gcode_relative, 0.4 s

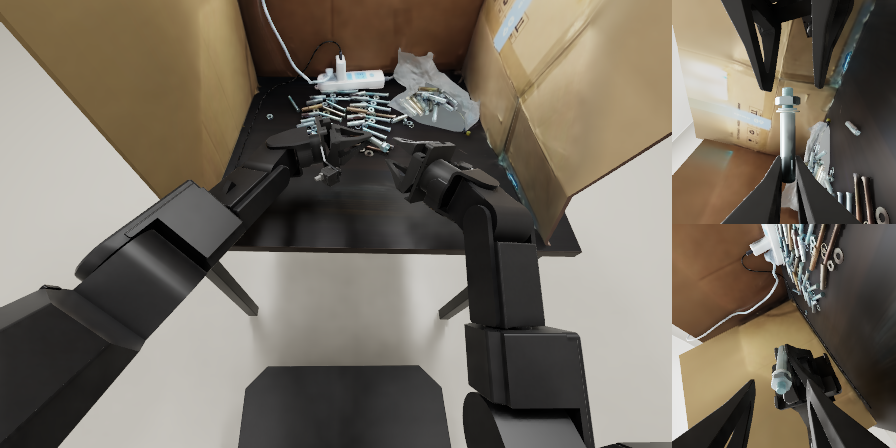R 605 -87 147, 80 56 -24, -42 22 -88, 39. L 655 -37 132, 21 -98 7, -21 -12 -97, 10. Base. Camera 220 25 555, 50 0 -87, -1 -100 0

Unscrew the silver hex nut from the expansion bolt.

T1 G91 G1 X8.3 Y1.2 Z-2.7 A-0.1 B-0.1 C0.1 S39.8
T2 G91 G1 X0.0 Y0.0 Z0.0 A0.0 B0.0 C0.0 S0.0
